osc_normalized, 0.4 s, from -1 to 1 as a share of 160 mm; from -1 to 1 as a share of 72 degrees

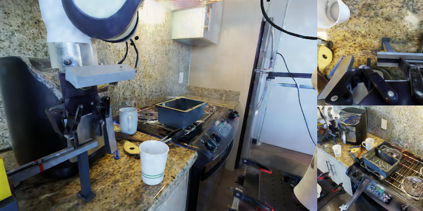R 542 338 137, 1 -6 -100, 0 100 -6, 56. Camera 205 535 319, 53 -81 -25, -83 -55 3

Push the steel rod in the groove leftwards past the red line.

[-0.004, 0.103, 0.006, 0.000, 0.000, 0.000, -0.29]
